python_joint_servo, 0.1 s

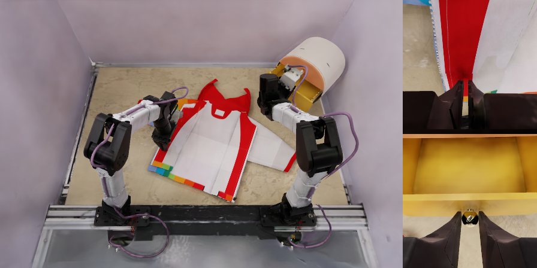R joints 12 105 66 6 53 28, 474 -334 143, 65 -68 -34, -72 -69 1, 21. L joints -24 109 73 -54 4 -5, 273 165 40, -4 -7 -100, -33 -94 8, 7. Camera -148 16 971, 46 0 -89, 0 -100 0
right.servo_j([0.209, 1.839, 1.147, 0.113, 0.925, 0.481])
right.gripper.move(0.021)
left.servo_j([-0.426, 1.905, 1.280, -0.940, 0.076, -0.081])
left.gripper.move(0.007)

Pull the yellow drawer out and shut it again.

right.servo_j([0.126, 1.941, 1.252, 0.190, 0.874, 0.389])
right.gripper.move(0.000)
left.gripper.move(0.000)
